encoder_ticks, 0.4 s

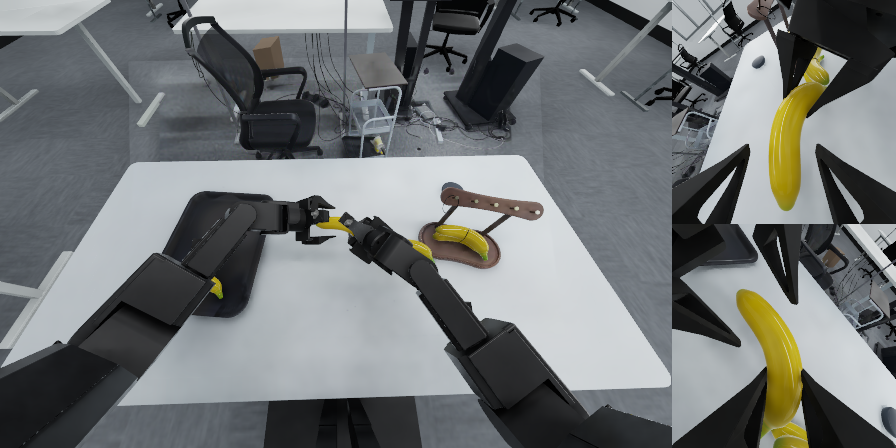R joints -2 11 30 -102 11 19 45, 495 -33 119, 68 36 -64, 69 -60 39, 33. L joints 21 -23 -33 87 -11 -54 -2, 515 34 129, 26 -80 -54, -90 0 -43, 74. Torso joints 20. Base. Camera 217 23 626, 51 0 -86, -1 -100 0
2029,2177,2386,887,2175,2265,2555,33,2284,1782,1670,3037,1920,1433,2023,74,20,0,0,2048

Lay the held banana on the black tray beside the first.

2029,2177,2386,887,2175,2265,2555,0,2291,1786,1662,3024,1917,1433,2029,66,20,0,0,2048
